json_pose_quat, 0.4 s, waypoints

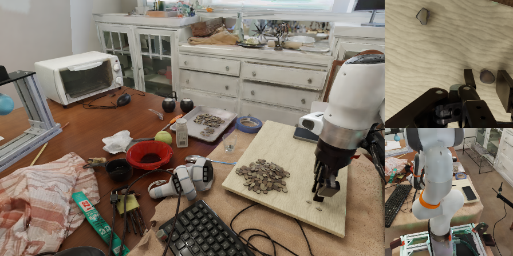R 328 8 55, 0 0 -100, -25 97 0, 27. Camera 382 535 501, 46 -73 -51, -85 -53 0
{"arm": {"position": [0.328, 0.008, 0.055], "rotation": [0.002, 0.127, -0.992, 0.002], "gripper": 0.027}}

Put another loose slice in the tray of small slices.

{"arm": {"position": [0.324, 0.011, 0.054], "rotation": [0.001, 0.128, -0.992, 0.002]}}
